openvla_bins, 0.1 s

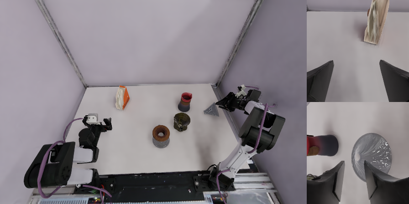R 445 17 892, -35 -23 91, 77 49 42, 37. L -315 107 826, 1 -74 68, 100 -2 -3, 86. Camera 808, -1 -65 -76

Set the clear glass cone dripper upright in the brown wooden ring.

126 128 132 129 129 128 108 128 128 128 128 128 128 255
